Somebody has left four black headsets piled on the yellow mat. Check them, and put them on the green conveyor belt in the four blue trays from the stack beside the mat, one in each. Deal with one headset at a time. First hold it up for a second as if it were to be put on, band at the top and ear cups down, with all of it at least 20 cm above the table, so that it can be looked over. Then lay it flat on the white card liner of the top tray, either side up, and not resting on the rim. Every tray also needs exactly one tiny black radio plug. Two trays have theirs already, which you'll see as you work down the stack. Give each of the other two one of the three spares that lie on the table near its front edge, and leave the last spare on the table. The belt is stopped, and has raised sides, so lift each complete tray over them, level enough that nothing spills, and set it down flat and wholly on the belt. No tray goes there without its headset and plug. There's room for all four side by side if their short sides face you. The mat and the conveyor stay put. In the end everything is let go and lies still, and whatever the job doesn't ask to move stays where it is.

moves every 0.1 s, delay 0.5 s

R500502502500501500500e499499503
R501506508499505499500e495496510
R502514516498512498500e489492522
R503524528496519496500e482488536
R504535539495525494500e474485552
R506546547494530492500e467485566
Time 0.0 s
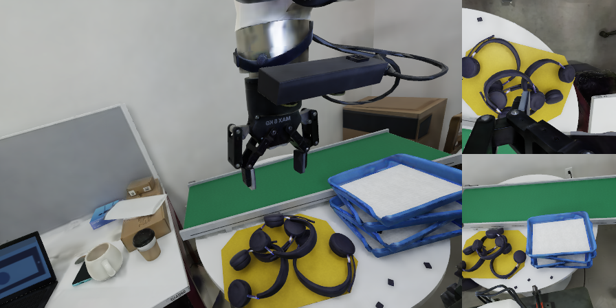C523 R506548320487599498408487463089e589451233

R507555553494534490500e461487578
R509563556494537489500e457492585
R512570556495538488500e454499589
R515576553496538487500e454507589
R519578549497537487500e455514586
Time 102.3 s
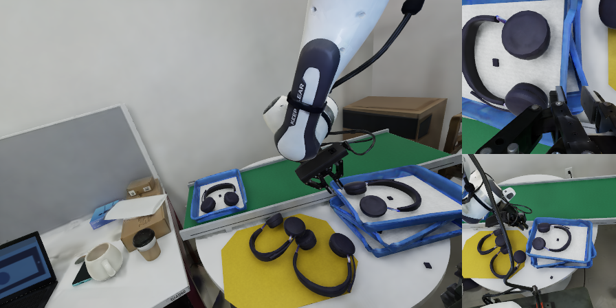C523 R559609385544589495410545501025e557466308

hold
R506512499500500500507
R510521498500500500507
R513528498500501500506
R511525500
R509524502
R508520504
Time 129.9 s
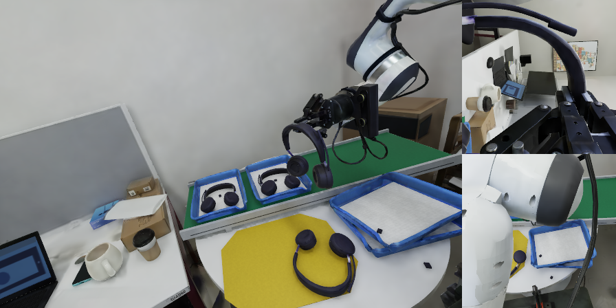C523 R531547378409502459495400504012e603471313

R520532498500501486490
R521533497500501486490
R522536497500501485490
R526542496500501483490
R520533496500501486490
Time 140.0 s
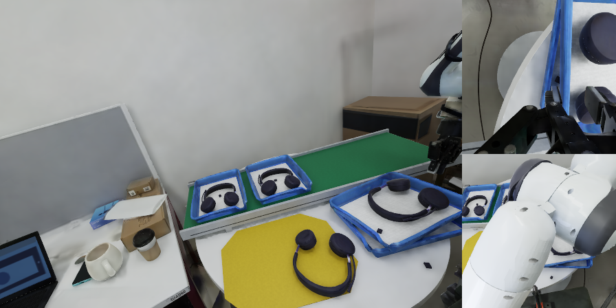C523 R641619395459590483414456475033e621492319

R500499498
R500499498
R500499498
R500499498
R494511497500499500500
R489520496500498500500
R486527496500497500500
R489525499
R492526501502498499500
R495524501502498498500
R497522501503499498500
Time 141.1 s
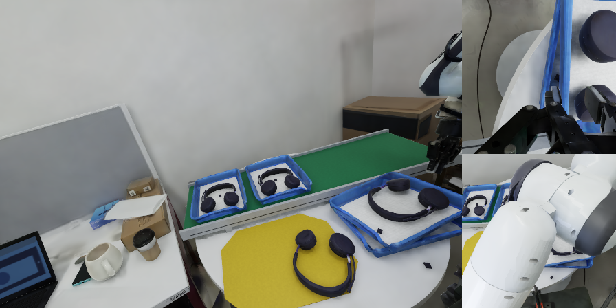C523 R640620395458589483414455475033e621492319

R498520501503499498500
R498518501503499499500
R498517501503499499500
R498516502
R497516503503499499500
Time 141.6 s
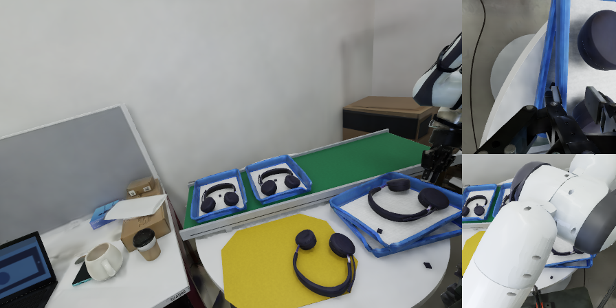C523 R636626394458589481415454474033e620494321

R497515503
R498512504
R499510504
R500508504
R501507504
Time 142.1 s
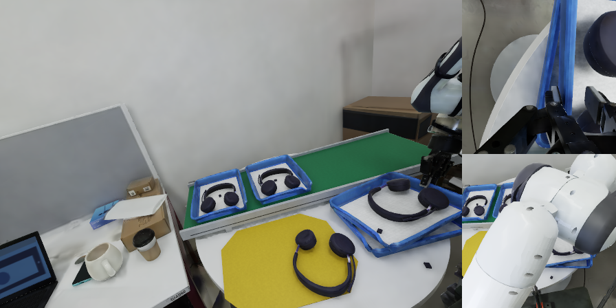C523 R635630393458589481415454474033e620496322

R501507504
R501507504
R500507503
R500505502
R500503501
hold
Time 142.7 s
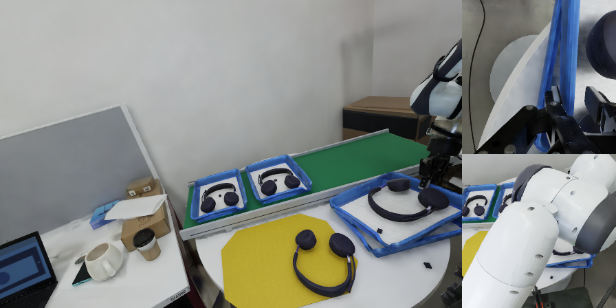C523 R634632392458589481415454473033e620497322

hold
hold
hold
hold
hold
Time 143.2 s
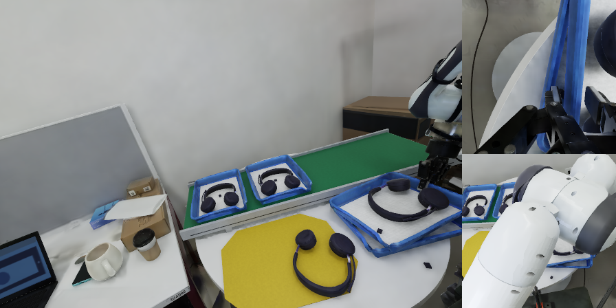C523 R634634393459590482415456472033e621497322

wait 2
R500499500499500500468
R500499500499500500468
R500499500499500500470
R500499500499500500481
R500499500499500500490
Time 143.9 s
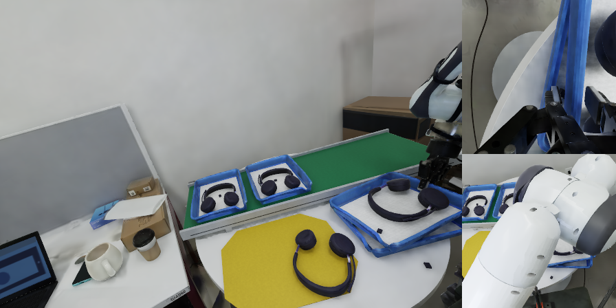C523 R634634393459590483415456472033e621497322

R500499500499500500490
R500499500499500500490
hold
hold
hold
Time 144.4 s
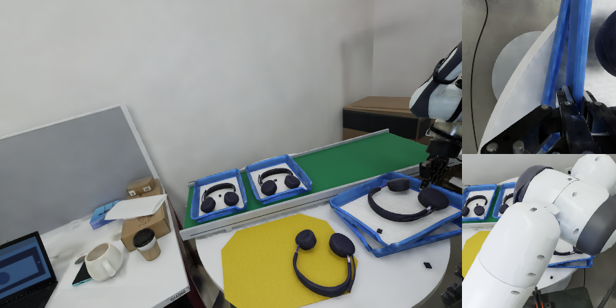C523 R634634393459590483415456472011e621497322

hold
R500482500501501501490
R500465501503503502490
R500449500503503502490
R498436498503503502490
R496431495502503502490
R492430492501503502490
R490448490500503502490
R489467489500503502490
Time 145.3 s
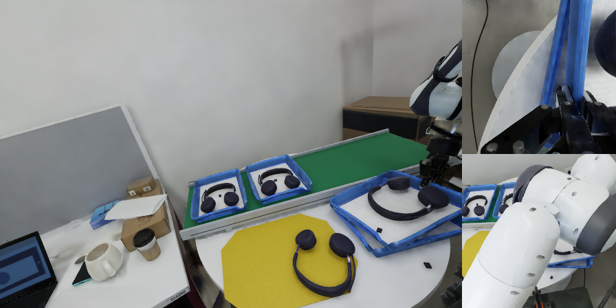C523 R635631394459590483415456472010e621496321

R489483489500503502491
R490493490500503503491
R491495491500503503491
R492494493501503503490
R494493495
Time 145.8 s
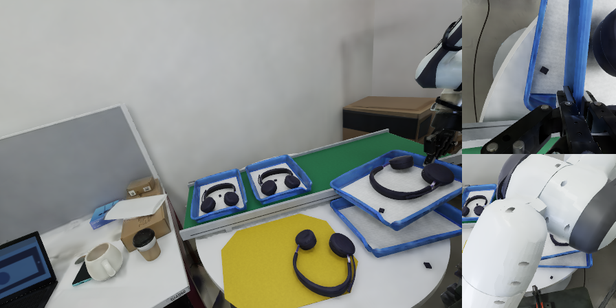C523 R636611396459590485415457471010e619486317

R496492497
R498494499
R500497500
hold
R501503502
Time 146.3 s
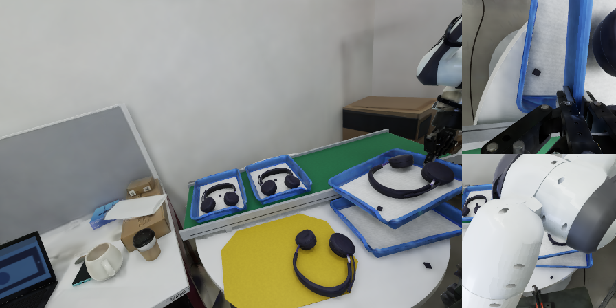C523 R635610394457589485415455473010e618483315

R501504502
R501504502
R501503502
R501502502
R501502502
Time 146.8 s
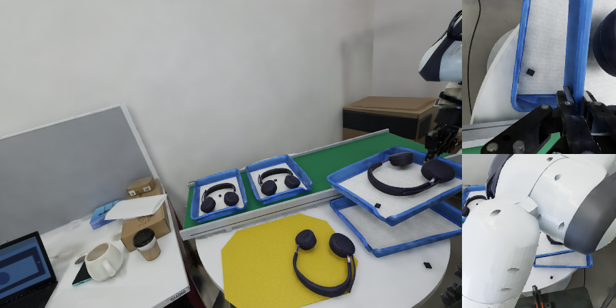C523 R634607393456589486415454474010e618481313

R501502502
R501502502
R505502509500507500491
R508502516500516501491
R512502521500524501490
R515502523499528501490
R517502524498529501491
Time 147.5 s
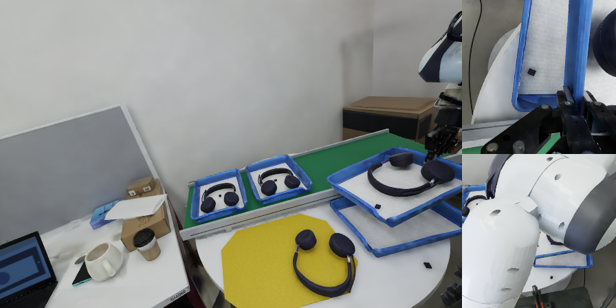C523 R634608393457589487415455473010e618481313

R516502525498530501491
R515502526498530501491
R515502527498530502491
R515502526498530501490
R515502526498530501491
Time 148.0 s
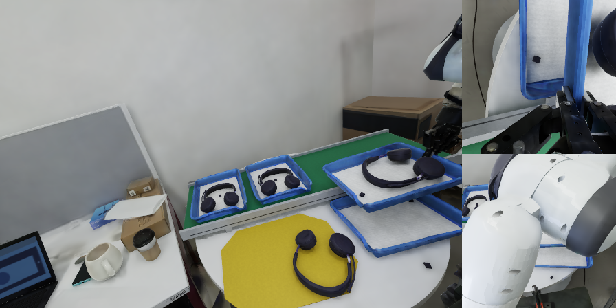C523 R636608398454589498412454490010e619481313

R515502525498531501491
R515502525498531501491
R514503524498531500490
R513503523498530500491
R511503523497530500490
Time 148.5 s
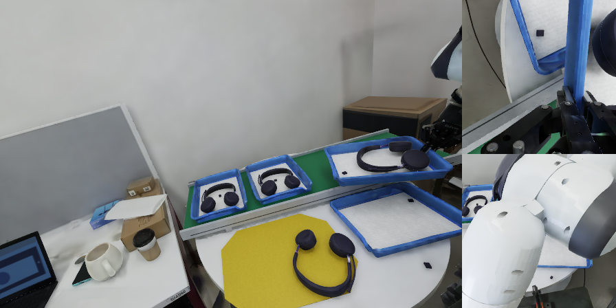C523 R641608407454588515415452521010e620482313

R511503523497530500491
R512504523497530500491
R513504523498530500490
R514505523498530500491
R514506523498530500491
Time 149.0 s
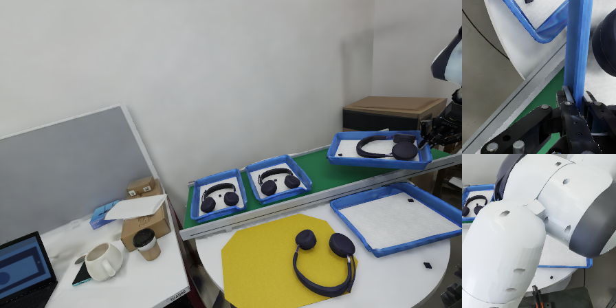C523 R647608416462587531429451550010e620483314

R514506524498531499490
R515506526499531499490
R514510526499528499490
R514515526500525500491
R513524523500521500491
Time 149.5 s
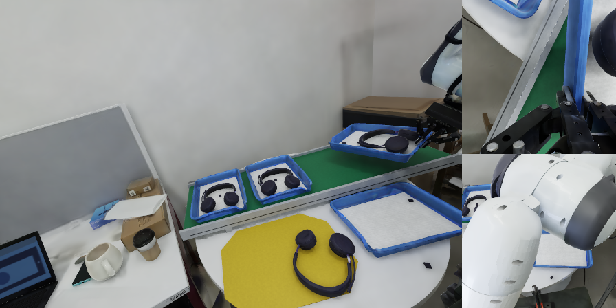C523 R651609424474587541451452573010e617484317

R513531520500517499491
R511526516500512499490
R509526514501508499490
R508522513501505499490
R507519513501504499490
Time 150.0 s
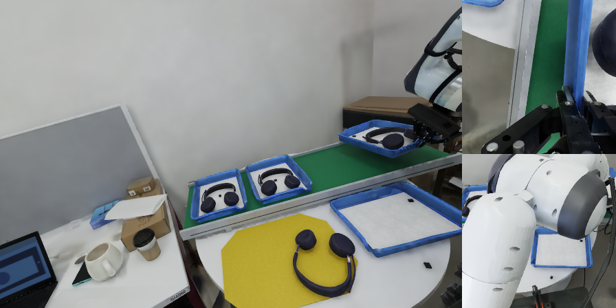C523 R654612430489588546478453585010e612488322

R506516513502503499491
R505512513502503499490
R504510512502503499491
R503508512502502499490
R503508512502502499491
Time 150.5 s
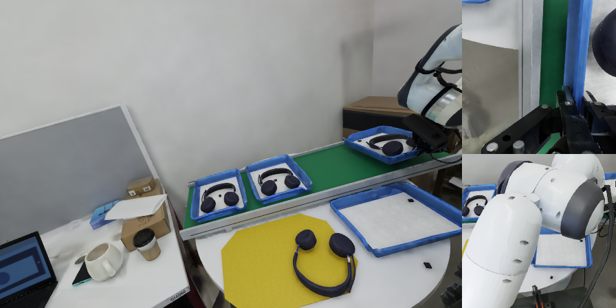C523 R656622432493589545487454588010e612495326

R503508511
R503510510
R503510509
R504508508
R504507507
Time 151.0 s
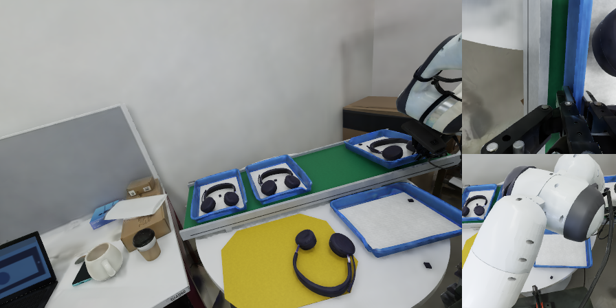C523 R656627432494589545488454588010e613499328

R503506507
R503506506
R503505506
R503505505
R502504504
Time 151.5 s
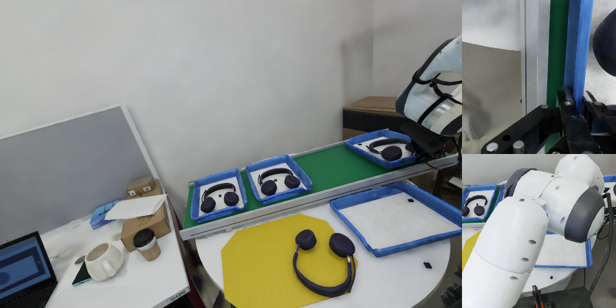C523 R656628433494589546489454588010e613501328

R501502503
hold
hold
hold
hold
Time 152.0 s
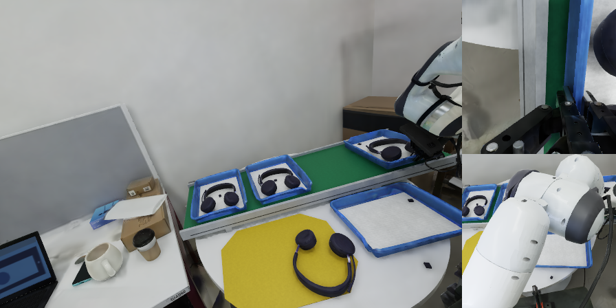C523 R657629434495588547489453588010e613502329

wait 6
R499498498499500500517
R499498498500500500517
R499498498500500500517
R499498498500500500508
R500484489
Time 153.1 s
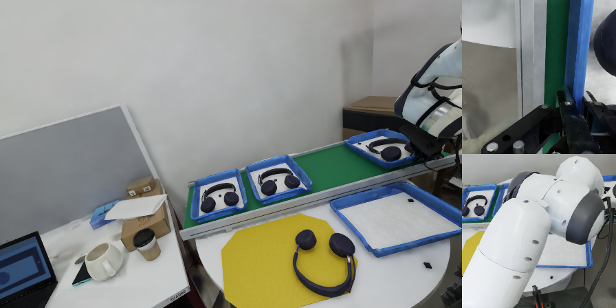C523 R657630435495588547489453587010e613504329

R501469480
R501452472
R500439466
R496452470
R493470475
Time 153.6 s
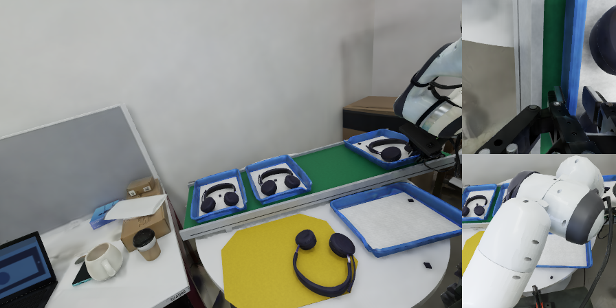C523 R658629435496588547489453587028e613504329

R490489480497498502500
R490502485497498502500
R492506488498498502500
R494505491498498502500
R495502494
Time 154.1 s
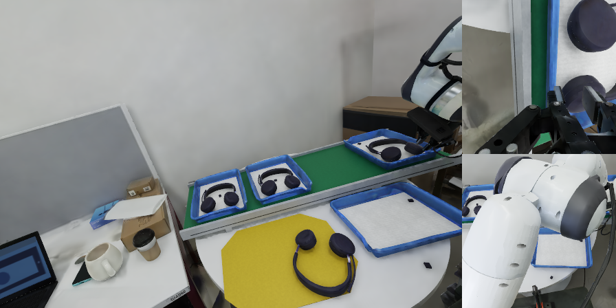C523 R661613431498587549489451587028e613491324

R498499497
R500497499
R501497499
R501498500
hold
